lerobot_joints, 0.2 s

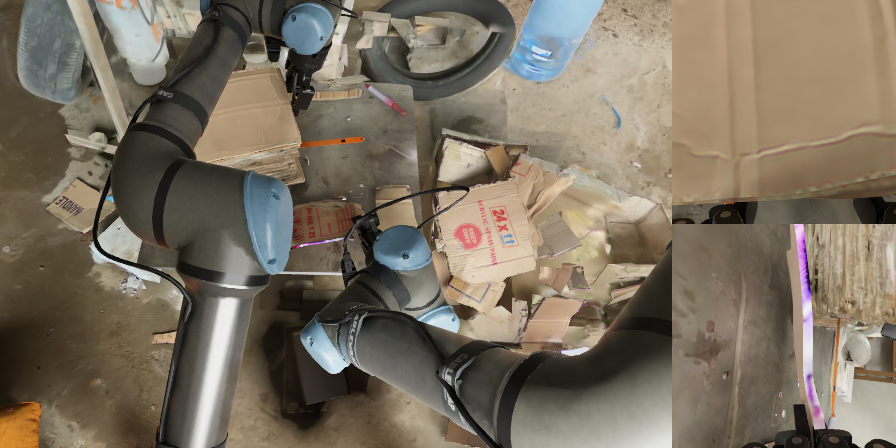R joints -40 -105 -124 -159 291 100, 524 -42 79, 80 42 -43, 38 20 90, 5. L joints -99 -148 -34 -97 105 -117, 793 126 121, -10 31 -95, 96 29 0, 66. Camera 35 -30 923, 50 3 -87, 8 -100 1
{"right_j1.pos": -40.2, "right_j2.pos": -105.0, "right_j3.pos": -124.3, "right_j4.pos": -158.6, "right_j5.pos": 291.0, "right_j6.pos": 99.8, "right_grip.pos": 5, "left_j1.pos": -98.6, "left_j2.pos": -147.6, "left_j3.pos": -33.9, "left_j4.pos": -97.1, "left_j5.pos": 105.4, "left_j6.pos": -116.9, "left_grip.pos": 76}

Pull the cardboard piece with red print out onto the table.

{"right_j1.pos": -39.0, "right_j2.pos": -106.4, "right_j3.pos": -124.1, "right_j4.pos": -157.7, "right_j5.pos": 292.1, "right_j6.pos": 100.5, "right_grip.pos": 0, "left_j1.pos": -98.6, "left_j2.pos": -147.6, "left_j3.pos": -33.9, "left_j4.pos": -97.1, "left_j5.pos": 105.4, "left_j6.pos": -116.9, "left_grip.pos": 76}
